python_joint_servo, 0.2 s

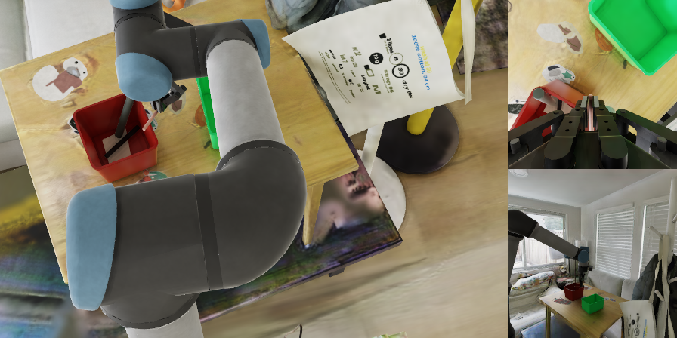R joints -186 -75 104 -114 -89 40, 542 83 665, -9 2 -100, -71 -70 5, 5. Camera -111 68 1744, 40 -10 -91, -25 -97 0
arm.servo_j([-3.241, -1.307, 1.813, -1.986, -1.562, 0.697])
arm.gripper.move(0.005)

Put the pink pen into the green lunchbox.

arm.servo_j([-3.421, -1.276, 1.803, -1.992, -1.614, 0.595])
arm.gripper.move(0.000)
